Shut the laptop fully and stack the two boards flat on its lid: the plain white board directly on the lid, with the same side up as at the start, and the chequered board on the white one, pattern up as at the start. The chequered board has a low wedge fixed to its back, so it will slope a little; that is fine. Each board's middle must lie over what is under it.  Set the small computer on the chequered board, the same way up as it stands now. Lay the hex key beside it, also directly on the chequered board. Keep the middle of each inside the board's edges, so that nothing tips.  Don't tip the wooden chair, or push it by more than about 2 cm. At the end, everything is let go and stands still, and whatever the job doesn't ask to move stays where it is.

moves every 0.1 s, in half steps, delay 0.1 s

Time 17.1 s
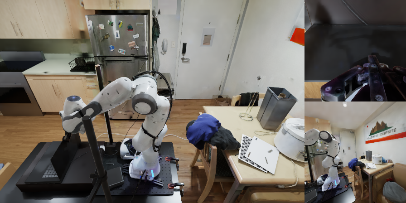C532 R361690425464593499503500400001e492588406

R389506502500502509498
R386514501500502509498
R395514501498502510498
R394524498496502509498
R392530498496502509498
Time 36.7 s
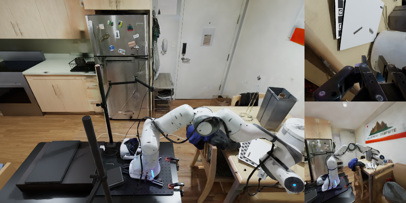C532 R700719395550557565535418545026e572632404

R538590492502496495500
R536590495502496495500
R534582496502496495500
R526558498500496496500
R524546499499496494500
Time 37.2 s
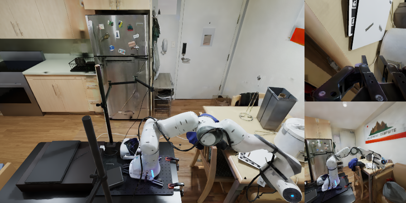C532 R705734394550555567535416542026e576645400

R522538500499496494500
R519536502497496495500
R516536501498496496500
R513534500
R512528501
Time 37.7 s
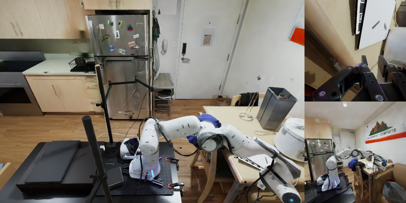C532 R708739394551553568534415542026e578652399

R511526499
R510526502
R510526502
R509522500
R507518501
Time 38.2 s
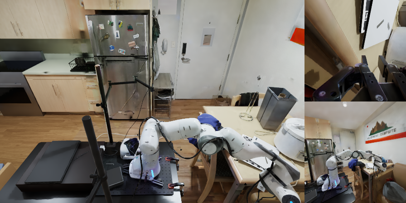C532 R709742394551553568533415542026e578656398

R504512500
R504510500
R503508501
R503508501
R501508502
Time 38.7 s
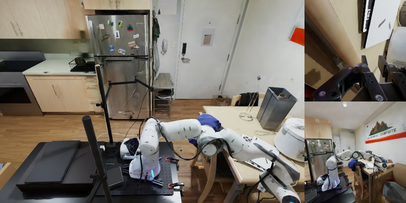C532 R709743394551553568532415542026e579658398

R501506502
R500504500
hold
hold
hold
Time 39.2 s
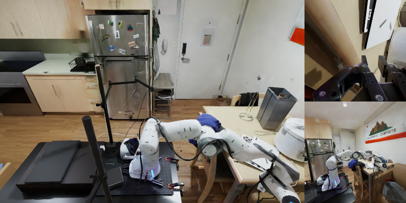C532 R709744394551553568532415542026e579658398

hold
R485500510
R471500522
R446498540500498500500
R425492556
R435486548
R426480553499502498505
R417478557499502498505
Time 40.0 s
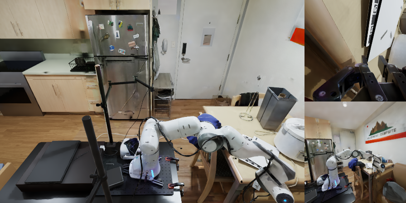C532 R703745401548553570532415542028e578651401

R425480547
R418480550
R416480551497502499500
R425480542
R429486542
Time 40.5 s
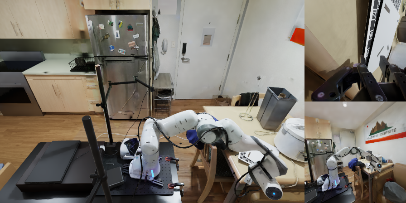C532 R693745409547553571531415543031e576640405

R437490539
R442494536
R453494526
R461496520
R468496516496502497500
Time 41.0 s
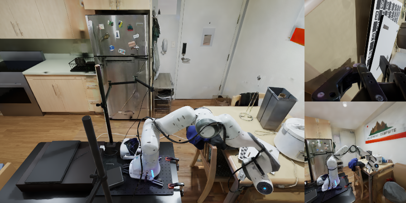C532 R686746415547553571531415543031e574634408

R471498517
R474500515
R476498514
R476498514
R476500514
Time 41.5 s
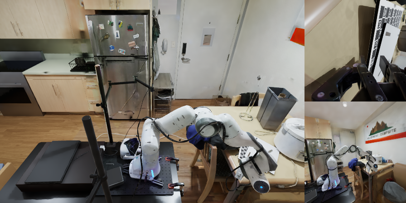C532 R684748418546553571531415543031e573634409

R479496511
R481494507
R484490504
R485488501
R485488501
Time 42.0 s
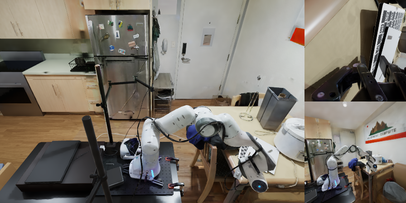C532 R684749419546553571531415543031e573633410

R485488501
R483490502
R483494502
R487498500
R493502499
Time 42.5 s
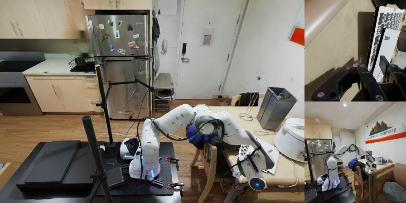C532 R682747419548553569531415544031e572631410

R499504498
R502504499
R504504500
R504502500
R504502500
R504502500
R504502500
R504502500
R504502500
R504502500
R509506504
R510510511
R513516516
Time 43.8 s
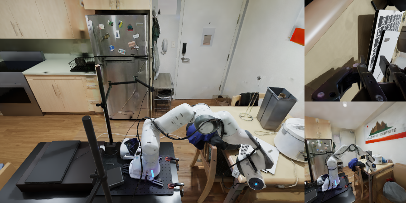C532 R681746420548553570531415543031e572630411

R515522521
R518520522
R521518523
R522514521
R523512520
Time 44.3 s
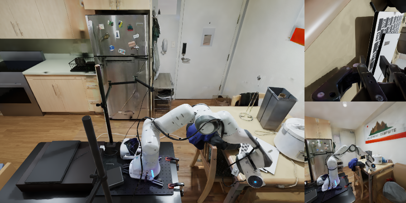C532 R684748425548553570530415544031e573632412

R521510516
R518510513
R515508508
R512506505
R509500500504502503469
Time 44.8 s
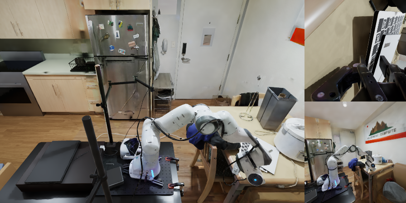C532 R685749426548553569529415545031e573633413

R506496499506504504469
R505488497507504505472
R504482496510506506481
R502480495510504506481
R501478493510504506481
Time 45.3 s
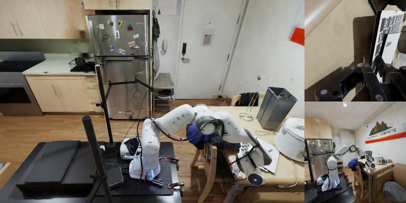C532 R686749426549553569531415543018e573633413

R498478483513504503490
R495480473517504498490
R488482459514506497490
R481488449513506498490
R471492447512504496490
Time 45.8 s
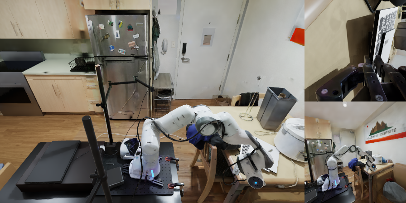C532 R686747422551549571532413537016e573633410

R464494451511504495490
R461492454514502493490
R458492456517502489490
R455490460519502488490
R453488461521504487490
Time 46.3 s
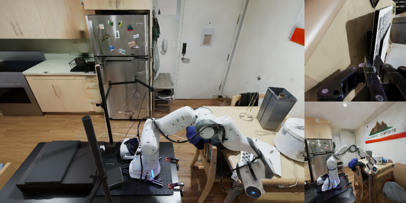C532 R681747414555541572530409529014e572633404

R453490465521504487490
R454490467521504487490
R453492470520502486490
R453496470520502486490
R453500470523502484490
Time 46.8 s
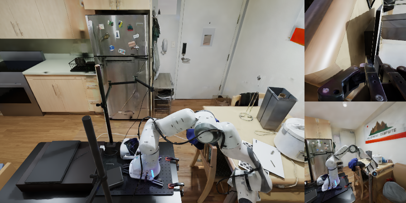C532 R674747406561528574523404517011e571634396

R451504469526504480490
R451508469525504483490
R449512470520504486490
R455514478514502493491
R462512486511502499491
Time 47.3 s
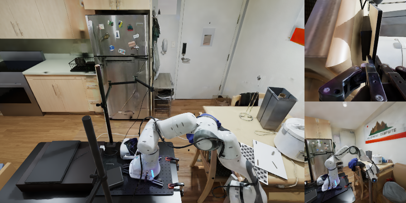C532 R667747400565514575515401505008e571637390

R473508496508500503516
R481506503504500504516
R485506505505498506517
R487506509504498507509
R480504496504498507500
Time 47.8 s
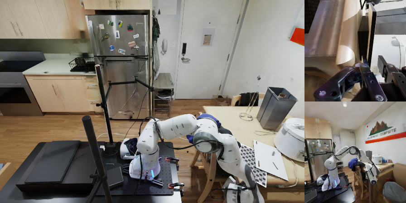C532 R666748399566513574516401504025e570638388

R471504488504498507500
R461504471504498507500
R451502455504498507500
R462498438499496507500
R480492429495494507500
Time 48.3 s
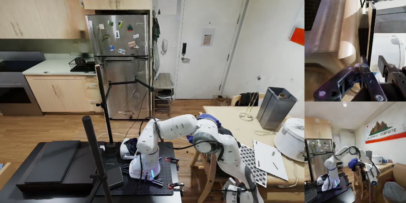C532 R664748394567514573516401504026e570638387

R510484430491492509500
R537476435490490507500
R545478446491490509500
R552486447487490511500
R553494444486488512500
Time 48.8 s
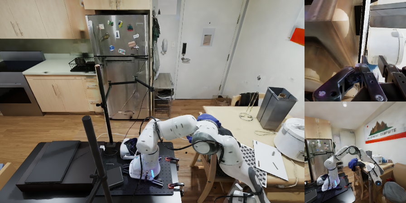C532 R671742380566520572516402512026e569639385

R550502448487488511500
R546506453488490513500
R539512458490490512500
R531516464490490512500
R526516471492492511500
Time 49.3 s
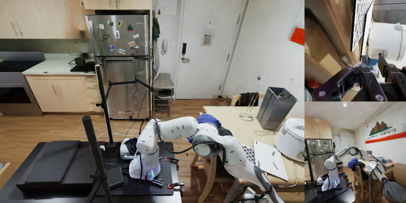C532 R680739372565525572517403519026e570642384

R521516474493492513500
R513516482495492512500
R510516484495492512500
R506516486496494511500
R506516486496494511500
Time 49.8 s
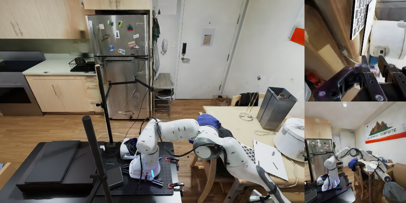C532 R684738368564528572517404522026e571646383

R504516487496494511500
R504516487496494511500
R499516489497494513500
R495516494497494513500
R491518496499494512500
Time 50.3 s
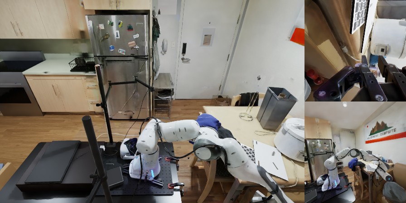C532 R687738366564529571517404524026e571648383

R491518496498494510500
R490518498498494510500
R490516498498494510500
R492512497500496509500
R495508498501498506500
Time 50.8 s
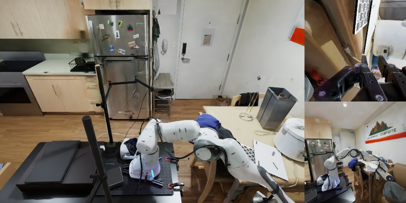C532 R686740366562532572520405525026e571648383

R496504502
hold
hold
R499496503
R499496503
R499496503
R499496503
R499496503
R498498501
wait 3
R511502517498498501500
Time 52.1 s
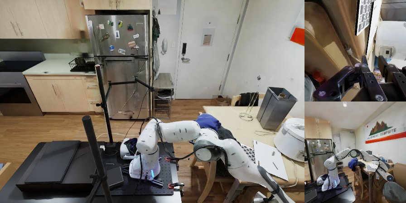C532 R686740367560533573521406525026e572649384

R522504536496496502500
R539508559493494504500
R550514573490492507500
R550520564490494507500
R554524563488494508500
R556526562487496506500
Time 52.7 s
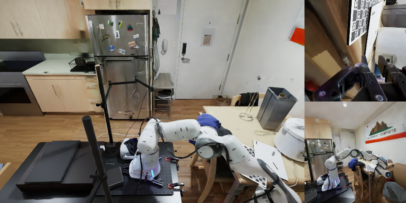C532 R693741381555537575522407529026e575651389

R549526549487496506500
R552526554487496506500
R553526556487496506500
R548524547489498505500
R547526544491500504500
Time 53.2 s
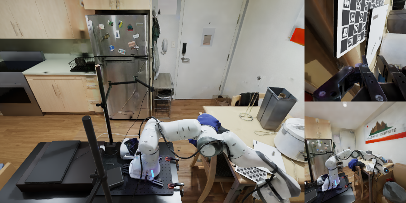C532 R700743392550542575524409535026e577655394

R541526537493500504500
R537526529
R528522515
R526520512
R523520511
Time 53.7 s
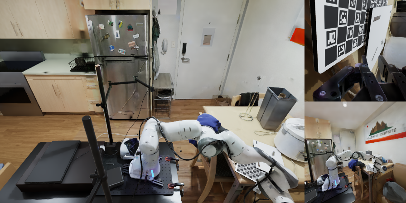C532 R705745399548545576525411537026e579659397

R523518511
R522518513
R522516513
R522514513
R524514512
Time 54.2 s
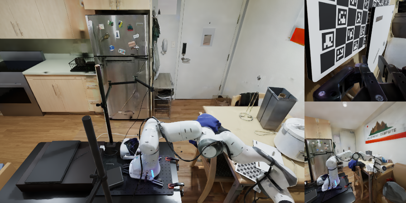C532 R706747401547545576525411538026e579662398

R521512507
R518512504
R515510499
R514508497
R513506496499506498500
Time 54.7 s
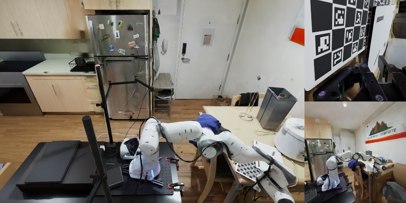C532 R707748403547546575525411538026e579663398

R513506496
R510506497
R506504499
R504500498
R503498496
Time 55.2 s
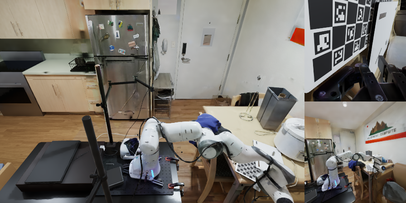C532 R709749403549546574526411538026e579664398

R501496497
hold
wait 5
R503506505
R507510510
R511512517
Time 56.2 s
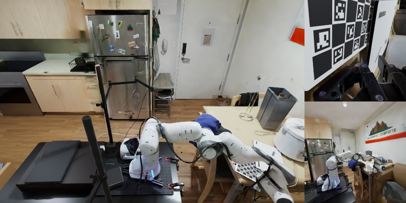C532 R709749403550545574526411537026e579665398

R514512520
R517510521
R520508521
R519508520
R518506518
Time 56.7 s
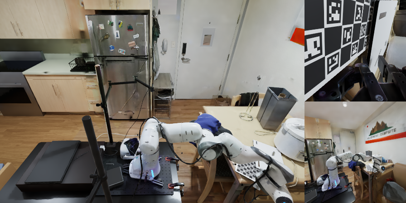C532 R711749407549545575525411537026e579668399

R513506513498500501486
R509506509498500501486
R505500502506502499477
R504494498514504497486
R503486492526506494488
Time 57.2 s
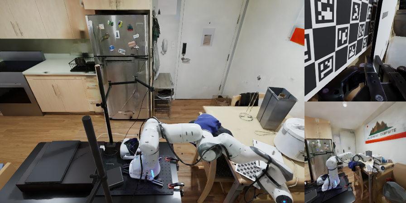C532 R712750408550544575526410535012e579670398

R499482489534506492488
R497480486539506489488
R495478482541506488490
R487484469532504488490
R477490458523502488491
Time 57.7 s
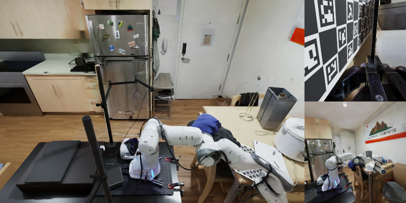C532 R712747405555525579524404514008e578674393

R466496446517500489491
R464496442514500488492
R470496454513500489492
R472500462510500488492
R477502471508500489492
